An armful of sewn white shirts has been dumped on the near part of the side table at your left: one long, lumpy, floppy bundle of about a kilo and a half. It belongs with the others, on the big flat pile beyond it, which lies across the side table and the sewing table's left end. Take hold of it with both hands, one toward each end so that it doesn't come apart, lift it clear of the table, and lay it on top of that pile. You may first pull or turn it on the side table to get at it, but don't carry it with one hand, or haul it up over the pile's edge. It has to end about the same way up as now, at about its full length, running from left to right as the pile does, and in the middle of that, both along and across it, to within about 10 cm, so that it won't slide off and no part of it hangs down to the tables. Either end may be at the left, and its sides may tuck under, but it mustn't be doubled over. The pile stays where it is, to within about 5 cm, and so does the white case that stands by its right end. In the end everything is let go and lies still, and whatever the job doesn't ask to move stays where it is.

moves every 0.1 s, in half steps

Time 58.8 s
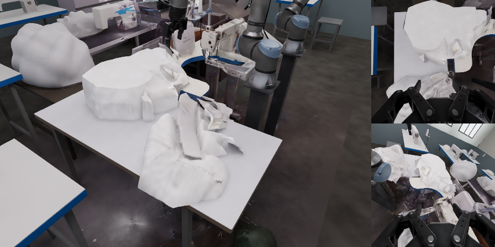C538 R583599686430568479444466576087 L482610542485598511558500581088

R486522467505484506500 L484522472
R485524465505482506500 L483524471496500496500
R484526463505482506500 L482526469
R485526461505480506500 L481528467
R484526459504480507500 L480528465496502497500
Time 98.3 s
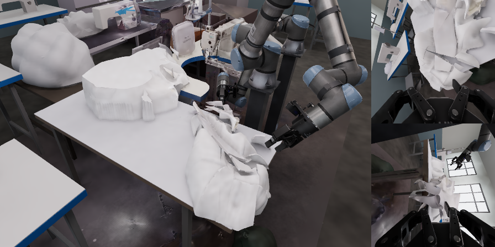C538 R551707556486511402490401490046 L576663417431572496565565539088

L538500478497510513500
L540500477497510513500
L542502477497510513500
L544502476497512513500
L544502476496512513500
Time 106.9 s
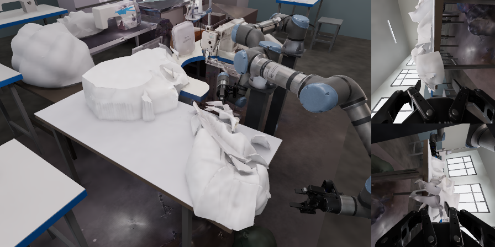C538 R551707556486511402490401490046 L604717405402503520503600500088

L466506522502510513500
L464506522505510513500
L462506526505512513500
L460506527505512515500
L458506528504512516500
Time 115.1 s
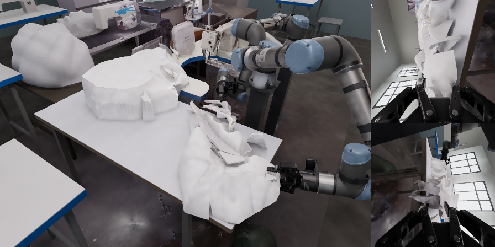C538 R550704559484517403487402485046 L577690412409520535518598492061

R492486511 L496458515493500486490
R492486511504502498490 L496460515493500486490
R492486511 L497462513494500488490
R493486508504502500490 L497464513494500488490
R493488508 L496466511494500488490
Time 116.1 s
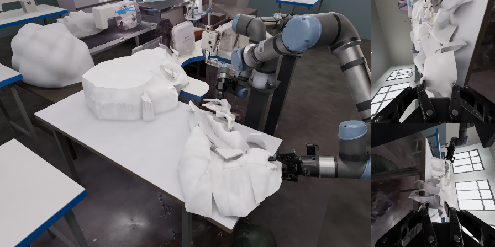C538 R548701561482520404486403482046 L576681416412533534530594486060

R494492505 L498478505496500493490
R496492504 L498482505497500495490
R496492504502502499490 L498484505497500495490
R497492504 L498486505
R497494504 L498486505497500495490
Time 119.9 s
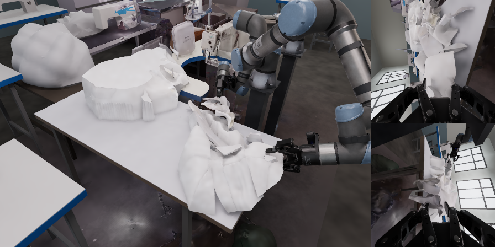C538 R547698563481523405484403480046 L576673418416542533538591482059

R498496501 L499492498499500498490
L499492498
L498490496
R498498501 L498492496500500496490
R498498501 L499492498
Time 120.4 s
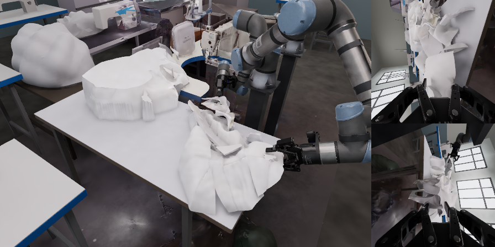C538 R547698563481523405484403479046 L576672417416543533539590482059

R498498501502500499490 L499492498
R499496503 L499492498
L499492498
L499492498499500498490
R499498503 L499490498
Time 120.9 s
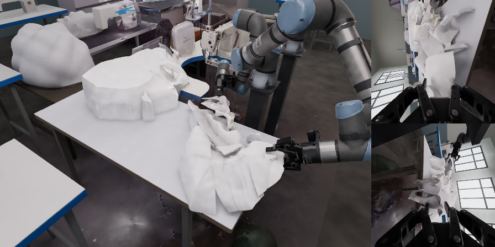C538 R547697563481524405484404479046 L576671417417544533540590482059

L499490498498502496490
R498498501502502499490 L499490498
L498492496
R498498501 L498492496
R500498500 L498492496
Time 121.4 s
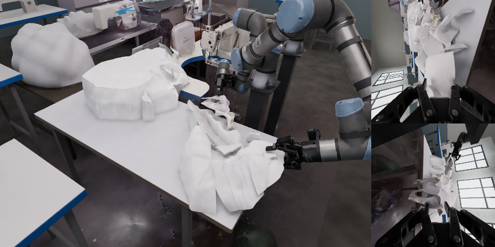C538 R546697564480525405483404478046 L575670417417546533541589481058

R500498500 L498490496
R500498500 L498490496498500496490
R499498498 L498490496
R499496498 L500490496
L499492498
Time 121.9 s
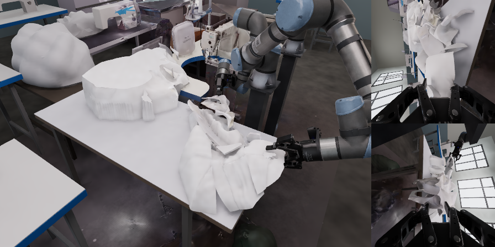C538 R546696564480525405483404478046 L575668416418547533542588480058

R499496498502500499490 L499492498
R500496500 L499492498
L499492498499500498490
R498498501 L499492498
R498498501 L499490498498502496490
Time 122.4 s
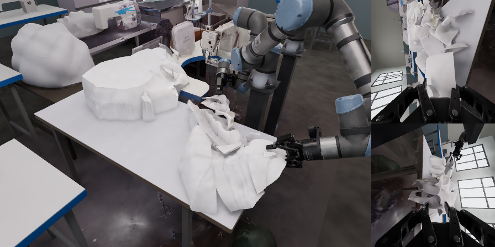C538 R546696564480526405483404477046 L575667416418547533543588480058

L499490498
R498498501502502499490 L499490498
R498496501 L498490496
L500490496
L500490496498500496490
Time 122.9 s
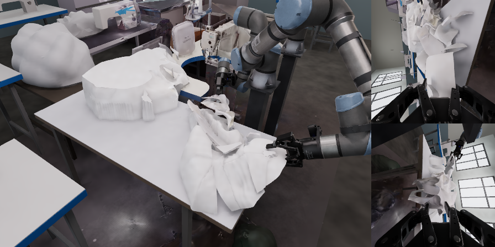C538 R546695564480526406482404477046 L575666416419548533544587479057

R500498500 L498492496
L498492496
R500498500 L498492496
R500496500 L499492498
L499492498
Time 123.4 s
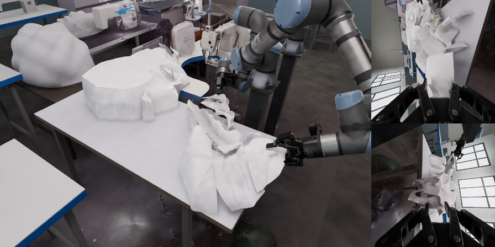C538 R546695564479527406482404477046 L575665416420550533545587479057

L499492498499500498490
R500496500502500499490 L499490498
L499490498498500496490
R498496501 L499490498
L499492498
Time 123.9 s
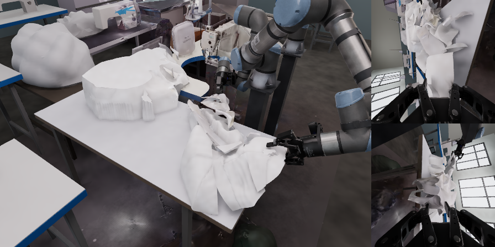C538 R546694564479527406482405476046 L575663416420551533546586478057

R498498501 L499492498
R499498503 L499492498499502498490
R499498503 L499492498
R499498503502502499490 L498490496498502496490
R499496503 L498490496
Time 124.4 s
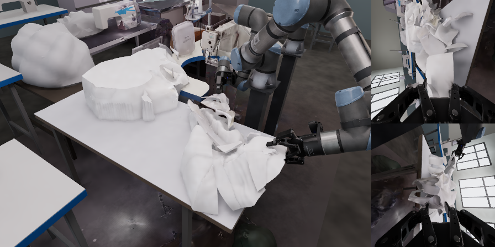C538 R546694564479528406482405476046 L575662416421552533547586478057

R498496501 L500490496
R498498501 L500490496
R498498501 L500490496
L500490496499500498490
R500498500 L498490496
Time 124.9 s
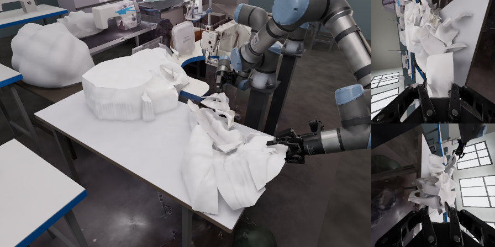C538 R545693565479528406481405475046 L575661415422552533547585477056

R500498500 L498490496500500496490
R498496501 L498490496
R498496501502500499490 L498490496
L500490496
L500490496
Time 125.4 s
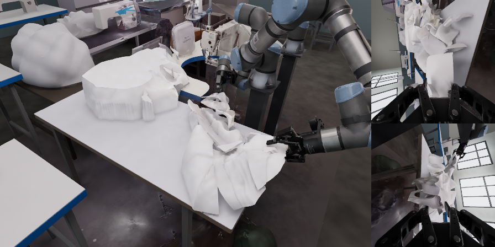C538 R545693565479529407481405475046 L574660415422554533549584478056

R498498501 L500490496498502496490
R498498501 L501490497
R498498501 L499490498
R498496501 L499490498
R498496501502502499490 L498492496
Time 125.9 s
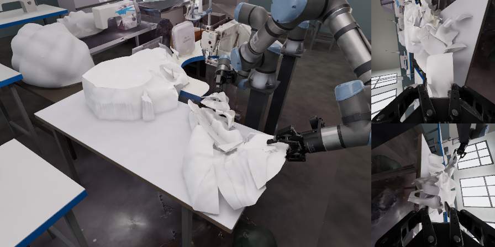C538 R545692565479529407481405474046 L574659415423555534550584477056

L498492496
R501496502 L498490496499500498490
R500498500 L500490496
R500498500 L500490496
L500490496498500496490
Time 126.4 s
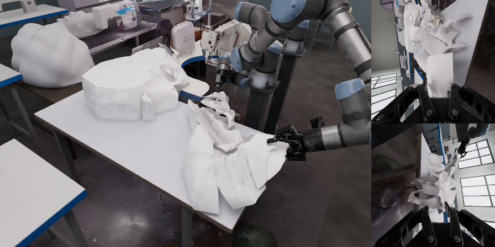C538 R545692565478530407480405474046 L574658414424555534550583477056

R500498500 L499490498
R500496500 L499490498
L499490498
L499492498
R500496500502500499490 L499492498498500496490
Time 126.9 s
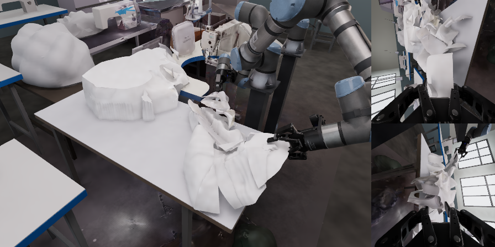C538 R545691565478530407480406474046 L574656414424556533551583476056

L498492496
R498496501 L498490496
L498490496
L499492498
L499492498
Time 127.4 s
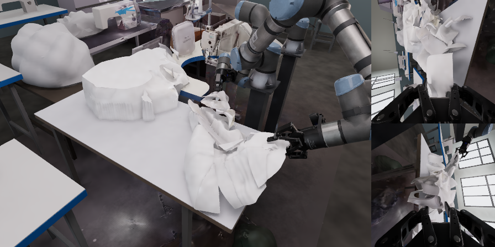C538 R544691565478531407480406473046 L574655414425557533552582476056

L501494497
L501496497
hold
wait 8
R494484501503500496490 L496490504501502497490
R486468503506500495490 L492480506502504495490
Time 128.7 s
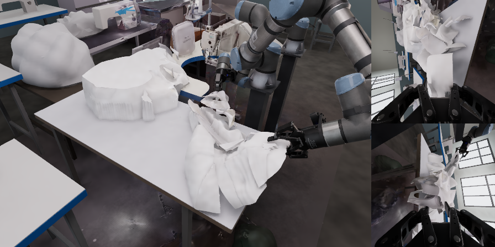C538 R544691565478531407480406473046 L574655414425558533552582476056

R471436505515500490490 L485462514504506489490
R460408509521500487490 L479446520506508486490
R449386510524500486490 L474434524507508483490
R444374513528500484490 L472426525508508480490
R442368514528498484490 L471422528508508480490
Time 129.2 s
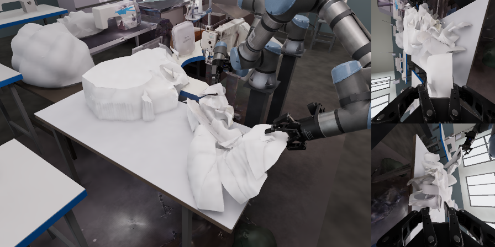C538 R538677566481542411474411464040 L571647416431562537557578476056

R442366514529498483460 L470420529508508480490
R440366515529498483463 L470418529508508480490
R440362515529498483470 L470418529508510480490
R446378514527500486471 L472426525506508481490
R454394512523500488472 L477436521505508484490
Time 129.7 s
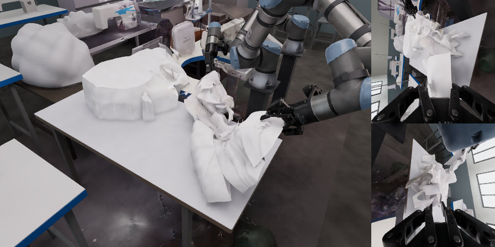C538 R530659568486555418467419452028 L567636420439567543564574476055

R469424509516500492490 L485456514504504489490
R479450508509500495490 L491472509503504492490
R489472505 L496484504
R493484504 L496492502
R496492502 L498496501
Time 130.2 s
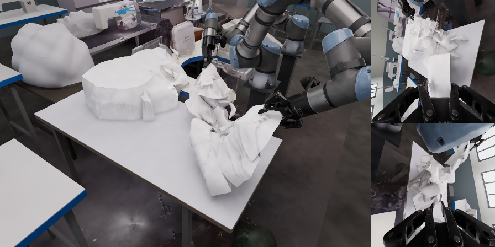C538 R526651569488560421465423447026 L565630422443569545567571476054

R496494502
R498496501
hold
hold
hold
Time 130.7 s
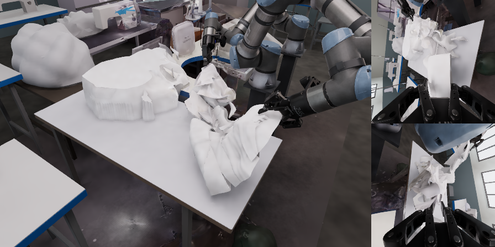C538 R526650569487560421465423447025 L565630422444569545567570476054

hold
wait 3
R506512499498500501490 L502508499499498503490
R511524499496500502490 L502516499500498504490
R515534499493500504490 L503524501501496506490
R520544499493500504490 L504530503501496506490
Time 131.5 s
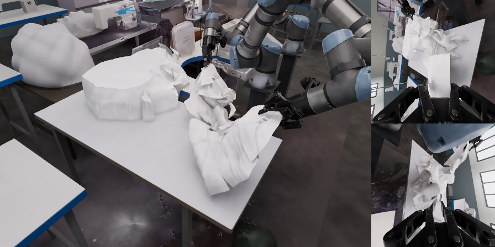C538 R526651569486559420466422448025 L565631422442568545566571476054

R521550498491500505490 L504534503502496508490
R523552497491500505490 L505538502502496508490
R523552497491500505490 L505540502502498508490
R523552497492500506490 L505542502502498508490
R525554496491500505490 L506542504502498508490
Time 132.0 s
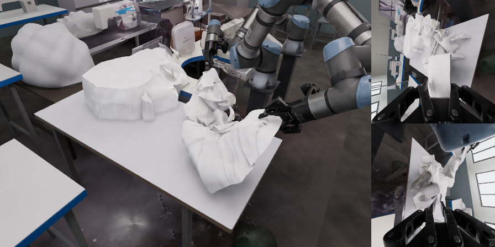C538 R528656569484555418468418452025 L566635422439566544564573477054

R525556496491500505490 L504542504502498508490
R525558496491500505490 L504542504502496508490
R525556496491498505490 L504540504502496508490
R524556495491498505490 L505542502502496508490
R524556495491498505490 L505544502502498508490
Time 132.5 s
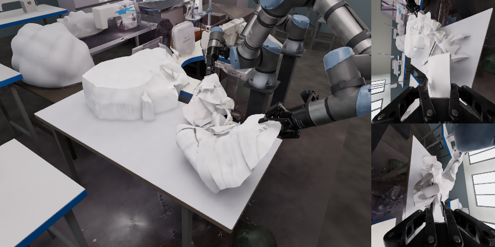C538 R531664569482549415472414457025 L566641422436564542561576478054

R524556495491500505490 L505544502502498508490
R524556495491500505490 L505546502502498508490
R524556495491500505490 L505546502502498508490
R524556495491500505490 L505546502502496508490
R524556495491500505490 L507546501502496508490
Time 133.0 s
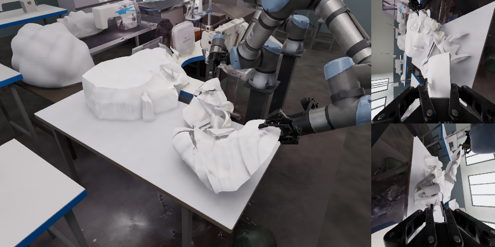C538 R534670568480544412474411461024 L567647422432561542558579479054

R522556495491500505490 L505546502502496508490
R521556494491498505490 L507548501502496508490
R521556494491498505490 L505548502500496509490
R521554492490498507490 L507550501501496511490
R521552492490498507480 L507550501501496511490
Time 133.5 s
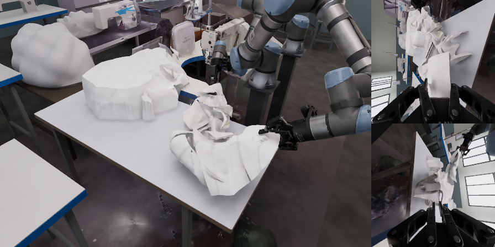C538 R536678568479539410477409466012 L568653422429558540555581480054

R521552492488498508485 L507552501501496511490
R519552493488498508491 L507552501501496511490
R500500500500500500500 L500500500500500500490
R500500500500500500500 L500500500500500500490
R498492501 L498492501
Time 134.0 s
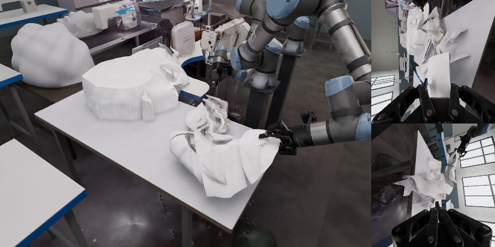C538 R538682567478535409480407469000 L569657421427556539553583481054

R498494501 L498494501
hold
hold
hold
R502504499
R509508509501500502540
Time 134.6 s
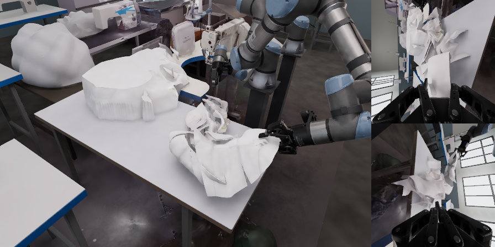C538 R537681567478535409480407469000 L569657421427556539553583481053

R516510519497500504540
R522512527496500506540
R520512526496500506540
R522522525495498507540
R522530520493498508526
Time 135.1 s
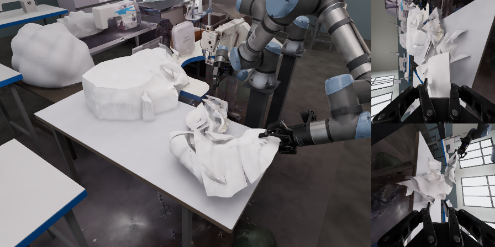C538 R540682570477533408483406470040 L569657421427556539553583481053

R522536520491498509514
R522540518489498510514
R522540516488498511505
R521538514488498511500
R519536515488498508500
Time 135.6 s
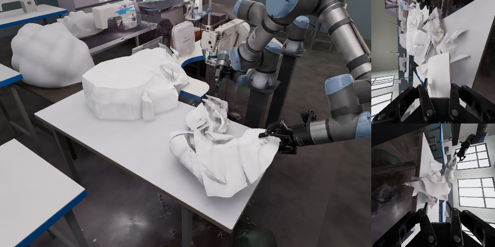C538 R543687573476527407488404475054 L569657421427556539553583481053

R514528511492498506500
R512526505494498505500
R509526500494498505500
R507526496495498507500
R506526495495498507500
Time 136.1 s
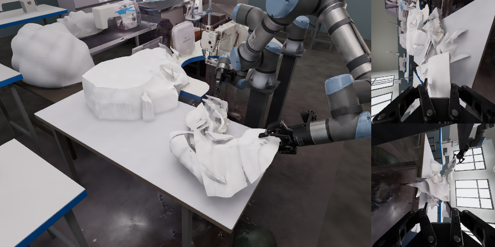C538 R544691574476522406492403479054 L569657421427556539553583481053

R505524493495498507500
R505522493494498505500
R505520493496500504500
R505520493496500504500
R505518493
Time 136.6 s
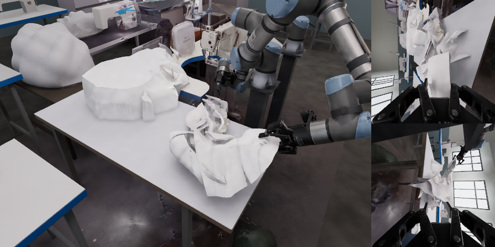C538 R545694573476519405495402481054 L569657421427556539553583481053

R504516494
R504516496497500504500
R504514496
R503514496
R503512496497498504500
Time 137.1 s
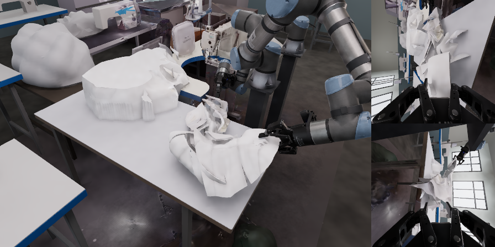C538 R545696572476518405496402483054 L569657421427556539553583481053

R503512496
R503512496
R504512496
R503512496497500504500
R503510496
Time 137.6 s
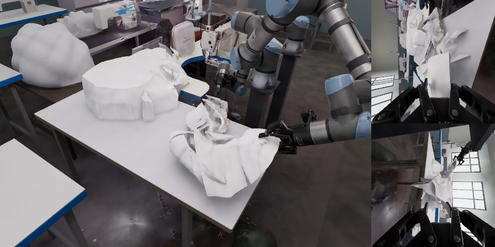C538 R545697572476517404498401484054 L569657421427556539553583481053

R504510496
R503510496
R503512496498498501500
R504510498
R504508498
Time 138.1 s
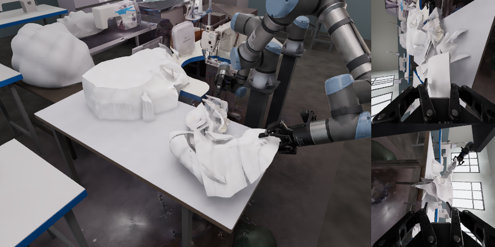C538 R545698571476515404499401484054 L569657421427556539553583481053

R504506498
R502504499
R502504499
R503504501
hold
hold
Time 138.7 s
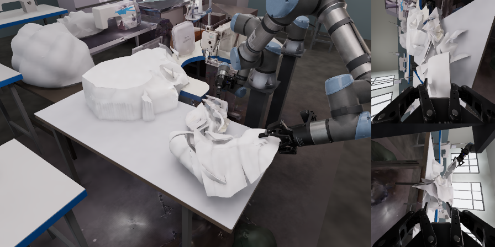C538 R546699571476515404499401485054 L569657421427556539553583481053

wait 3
R498500487497500504500
R496502475496498506500
R494504465496498511500
R495504462496496511500
R494502458497496508500
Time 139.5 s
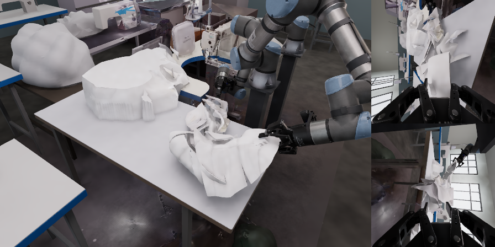C538 R545699568477513404502401486054 L569657421427556539553583481053

R494500456496494506500
R495500455497492504500
R494498458496492502500
R495496460496492502500
R496494462496494500500
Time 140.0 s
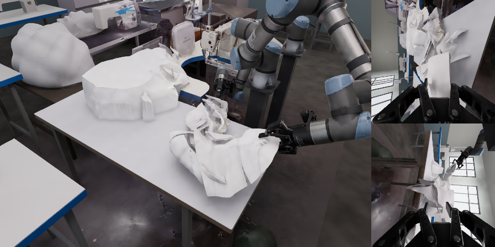C538 R544699562480511403505401488054 L569657421427556539553583481053

R498492465
R497490468
R498490470
R497490472498498501500
R497490477
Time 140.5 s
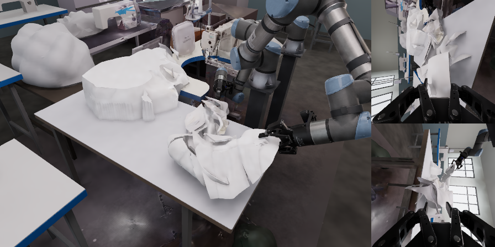C538 R544698558481509402505401489054 L569657421427556539553583481053

R499492480
R498492483
R498494483
R498494483498498501500
R498494483
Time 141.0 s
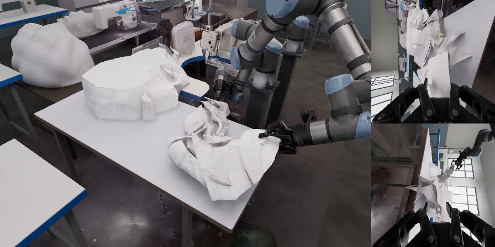C538 R544697555482509402505401490054 L569657421427556539553583481053

R499494485
R500494487
R500496487
R498496487
R499496489
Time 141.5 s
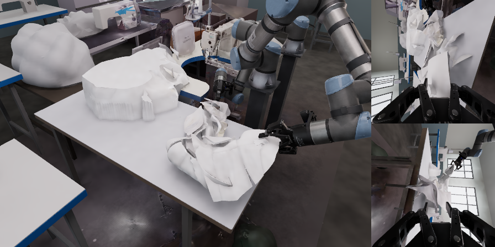C538 R544696554482508402506401491054 L569657421427556539553583481053

R499496489498500501500
R499496489
R499496489
R499496489
R499494489
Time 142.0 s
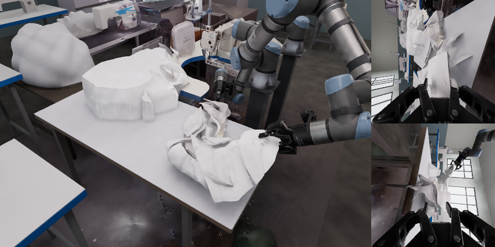C538 R543696552482508402506401491054 L569657421427556539553583481053

R499494489
R499496489
R497496490
R498496492
R499498494
